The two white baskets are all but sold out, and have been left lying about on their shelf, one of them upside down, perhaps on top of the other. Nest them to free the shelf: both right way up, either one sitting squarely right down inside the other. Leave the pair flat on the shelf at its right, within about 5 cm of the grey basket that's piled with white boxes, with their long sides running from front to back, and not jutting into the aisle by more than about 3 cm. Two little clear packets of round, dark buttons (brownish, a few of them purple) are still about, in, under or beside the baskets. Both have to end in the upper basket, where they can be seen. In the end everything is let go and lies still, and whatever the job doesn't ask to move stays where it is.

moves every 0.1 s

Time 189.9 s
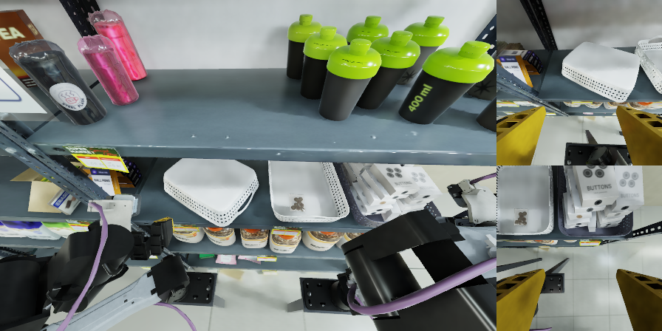C550 R606604281505587550600497496093 L436604297499556583600506497093

R489510505502495497500
R477520510503490493500
R465525517506484489500
R462520523508480485500
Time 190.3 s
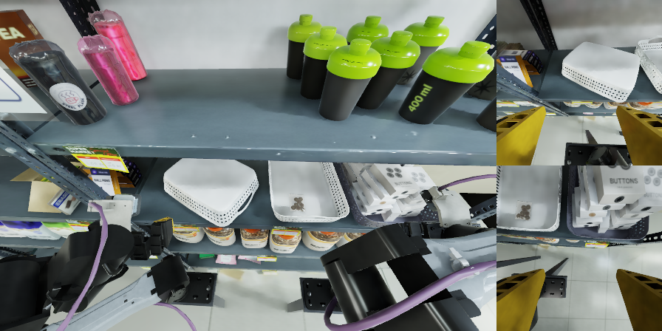C550 R598611284503586551600493506093 L436604297499556583600506497093

R465513527511479483500
R468509530513478484500
R470505530514479485500
R471502529515480487500
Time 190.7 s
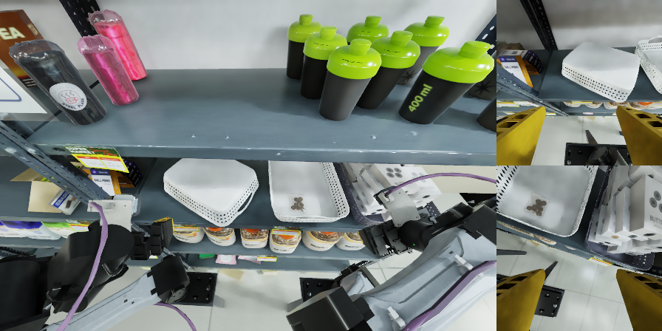C550 R586616292503581558592475531093 L436604297499556583600506497093

R471499528515482488500
R472497527515483489500
R473494526516483489500
R477493525515485489500
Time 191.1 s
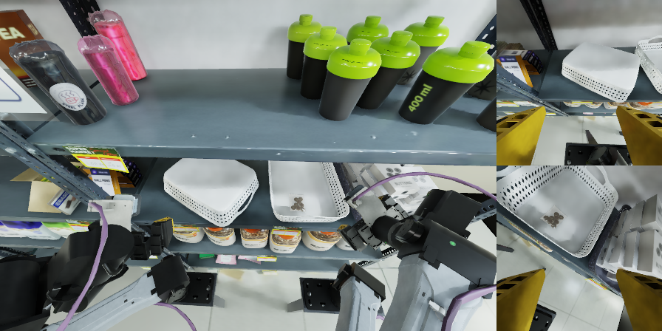C550 R574618300495573568577460549093 L436604297499556583600506497093

R478491525516486489500
R478489526516486489500
R477487527517487489500
R477485528518487490500
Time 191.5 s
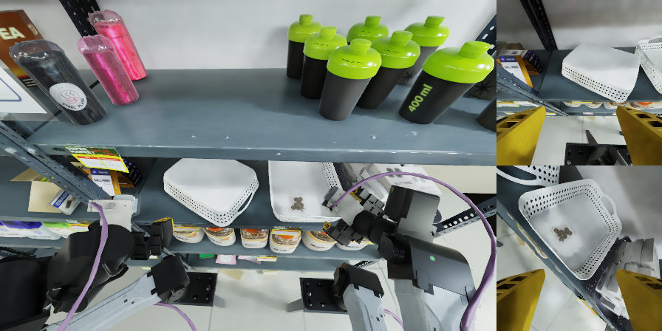C550 R563618306484567573558447562093 L436604297499556583600506497093

R475483529520488490500
R473481529521489491500
R468479529523489491500
R465477529524489492500
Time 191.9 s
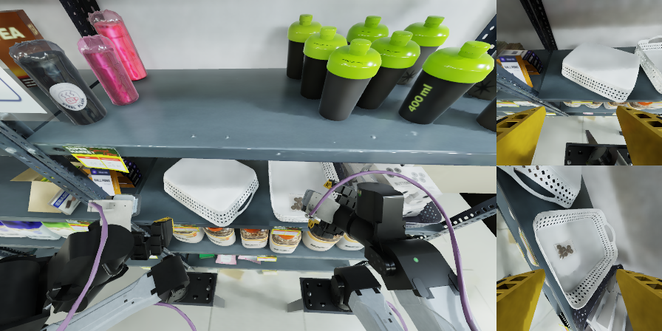C550 R550617312472559575536434566093 L436604297499556583600506497093

R461478529524490492500
R456479529524491492500
R451482526524491492500
R448483524526492493500
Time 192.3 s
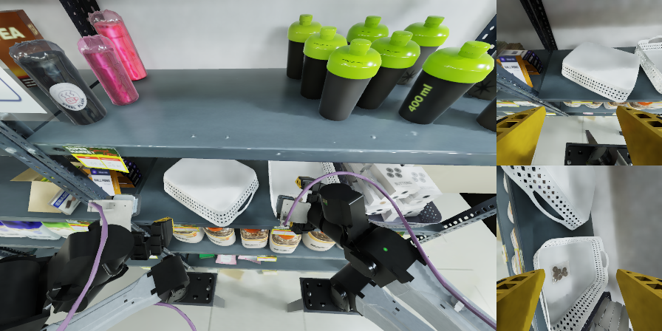C550 R533618317462553576513422561093 L436604297499556583600506497093

R446486520527492493500
R444489517528492493500
R449495513527493494500
R454499510527495495500
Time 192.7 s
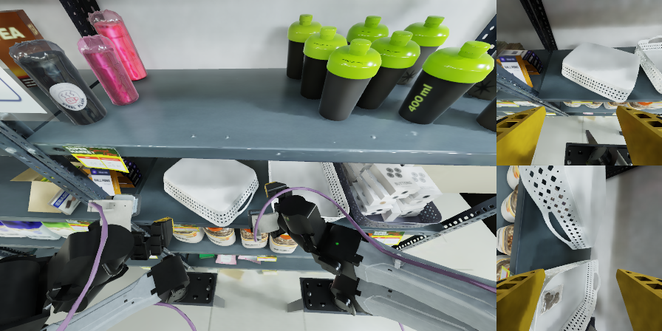C550 R514626318457549576488414549093 L436604297499556583600506497093

R462500510525496498500
R467499510523496500500
R473493514521498503500
R476491515519498504500
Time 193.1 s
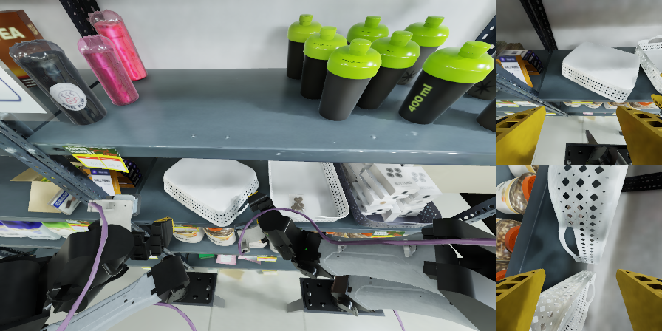C550 R505636319456546577473411537093 L436604297499556583600506497093

R477486522515500507500
R479484528512501509500
R483478524510502510500
R485472519509501511500
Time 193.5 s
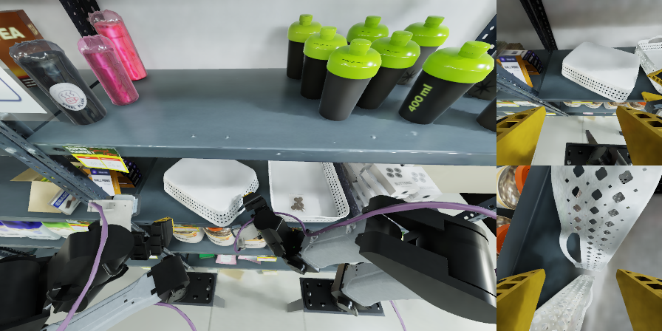C550 R502641323457544579470411533093 L436604297499556583600506497093

R485469512509500512500
R488474510507500510500
R490477509506500508500
R491480508505500507500
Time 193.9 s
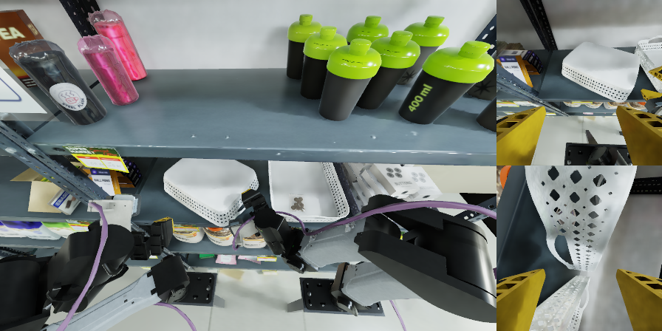C550 R500637324455538581474408528093 L436604297499556583600506497093

R492483507504500506500
R495488504503500505500
R498494502501500503500
hold
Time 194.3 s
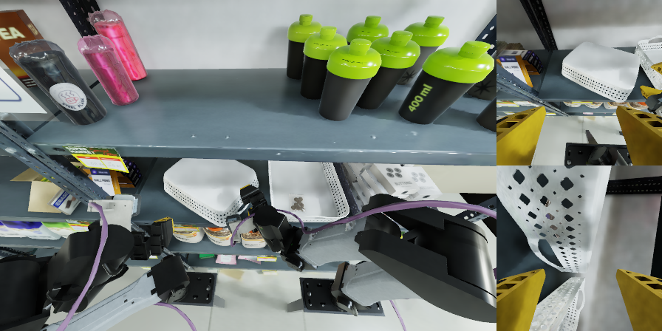C550 R499633326453532582479406525093 L436604297499556583600506497093

hold
hold
hold
R498501502500499501500
R497502505500497501500
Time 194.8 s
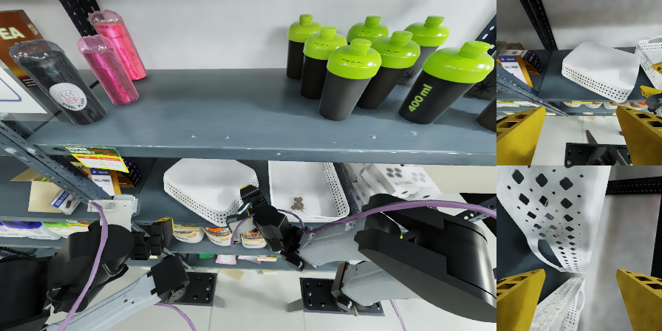C550 R499633326453533582479406525093 L436604297499556583600506497093

R495502507500496502500
R493500508501494503500
R490498507501493504500
R490498506502493504500
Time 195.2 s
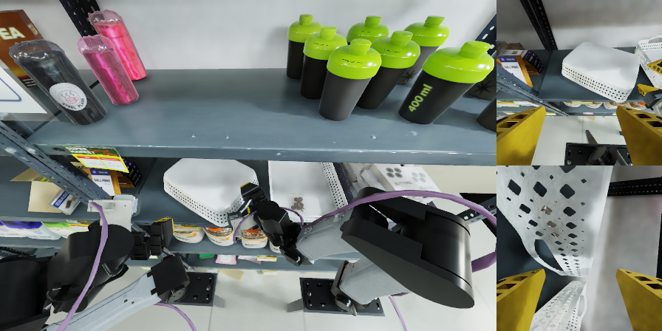C550 R498635329449532580480405525093 L436604297499556583600506497093

R488498506502492504500
R488499507502492504500
R487498508503492504500
R486498508503492504500
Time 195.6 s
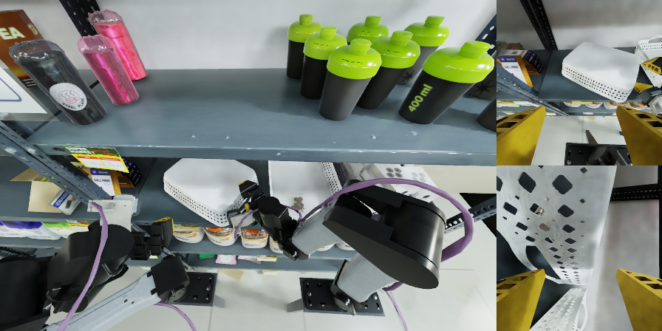C550 R496636332444530577481405524093 L436604297499556583600506497093

R486498508503492503500
R487498508503492503500
R490497505502494503500
R494498500502495502500
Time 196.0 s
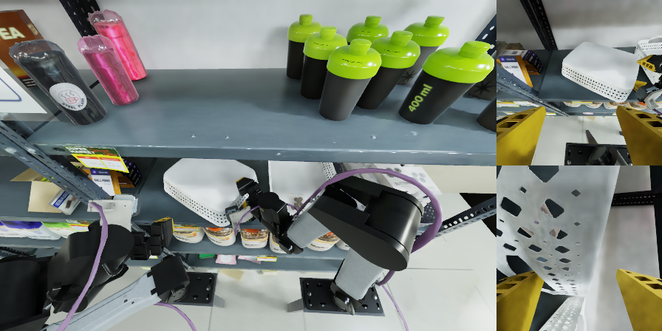C550 R493636335439527575483404521093 L436604297499556583600506497093

R496498498501497501460
R497500498501497500460
R498499498501498500460
R498499499501499500460
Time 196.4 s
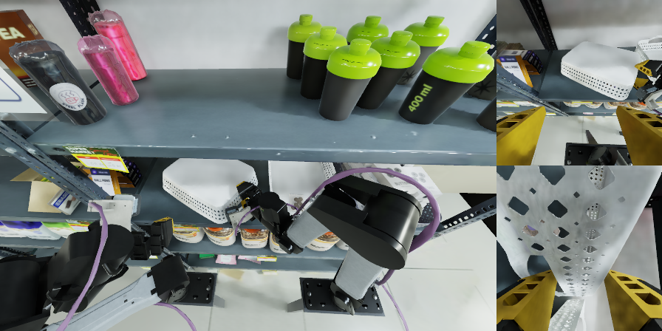C550 R493636335438527574483404521058 L436604297499556583600506497093

R498498499501499501460
R498499499501499501460
R499498499
R499486499
